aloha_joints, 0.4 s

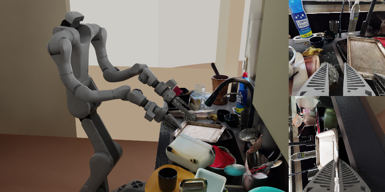R joints -73 0 -42 -81 103 51 -23, 425 -68 26, 88 -13 -47, -45 13 -88, 10. L joints 74 0 18 -106 -22 59 30, 438 79 88, 82 -4 -58, -5 -100 0, 46. Base. Camera 785 -1708 837, -31 89 -34, 94 33 0
[1.291, -0.003, 0.315, -1.850, -0.381, 1.021, 0.517, 0.38, -1.280, 0.002, -0.736, -1.418, 1.801, 0.897, -0.399, 0.08, 0.000, 0.000, 0.000]

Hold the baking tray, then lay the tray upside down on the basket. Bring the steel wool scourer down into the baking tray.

[1.358, -0.061, 0.307, -1.907, -0.360, 1.025, 0.611, 0.88, -1.280, 0.002, -0.736, -1.418, 1.801, 0.897, -0.399, 0.03, 0.000, 0.000, 0.000]
